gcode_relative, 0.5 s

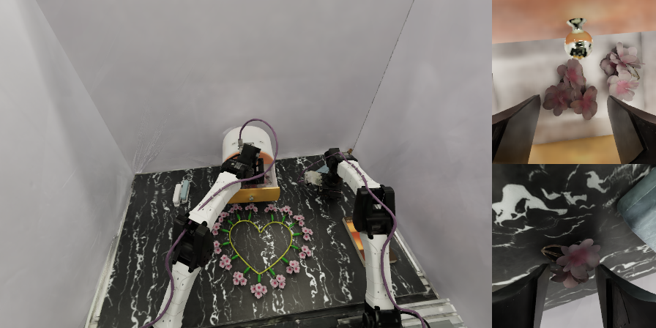R 526 -368 30, 23 -3 -97, 95 -23 23, 53. L 532 14 154, 69 -13 -71, -11 -99 8, 73. Camera -93 58 892, 69 -4 -72, -8 -100 -3

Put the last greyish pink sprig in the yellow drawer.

T1 G91 G1 X-0.8 Y-1.2 Z-1.0 A0.2 B-0.3 C0.3 S40.6
T2 G91 G1 X-0.4 Y-0.9 Z-0.2 A0.1 B0.1 C-0.5 S74.2
